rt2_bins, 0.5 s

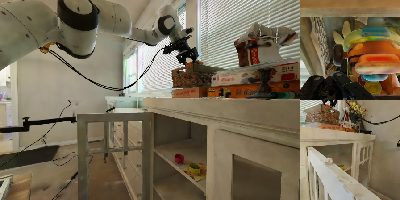R 878 -46 583, 61 -10 -78, 18 98 1, 67. Camera 192 -462 394, 64 77 -3, 77 -64 0

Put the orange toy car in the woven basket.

0 125 129 111 128 136 128 178
